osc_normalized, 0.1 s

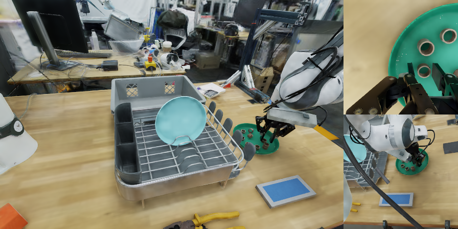R 521 34 27, -3 -1 -100, 52 85 -2, 32. Camera 125 539 480, 79 -20 -58, -21 -98 5

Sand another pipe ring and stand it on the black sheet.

[0.000, 0.000, 0.000, 0.000, 0.000, 0.000, 0.28]
